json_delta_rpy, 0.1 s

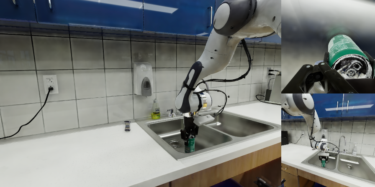R 578 -127 -54, 0 0 -100, -21 98 0, 57. Camera -40 431 367, 92 -37 -14, -38 -92 -3

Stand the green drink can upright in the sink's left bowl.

{"arm": {"position": {"x": 0.1, "y": 0.0, "z": -3.0}, "grip": 0.20}}
